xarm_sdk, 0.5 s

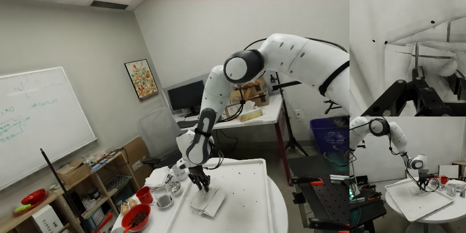R 616 -189 49, 0 -1 -100, -92 39 0, 37. Camera 301 557 653, 39 -90 -21, -89 -31 -34
arm.set_servo_cartesian([615.8, -189.0, 48.8, -180.0, -0.6, -112.8])
arm.set_gripper_position(355)

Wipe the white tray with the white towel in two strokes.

arm.set_servo_cartesian([601.6, -305.3, 51.3, -180.1, 0.0, -96.2])
arm.set_gripper_position(4)
